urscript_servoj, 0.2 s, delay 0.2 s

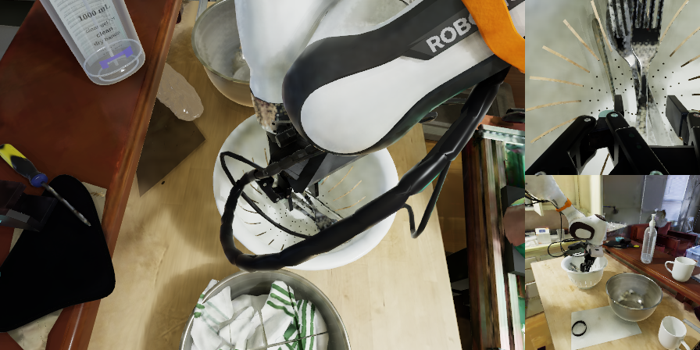R joints 0 8 5 -134 16 130 38, 453 81 83, -22 22 -95, 72 69 -1, 45. Camera 465 303 579, 11 -44 -89, -97 -24 0
servoj([-0.0079, 0.1439, 0.0840, -2.3366, 0.2798, 2.2620, 0.6693])
rq_move(124)

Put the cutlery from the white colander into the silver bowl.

servoj([-0.0002, 0.1275, 0.0711, -2.3504, 0.2816, 2.2631, 0.6587])
rq_move(123)
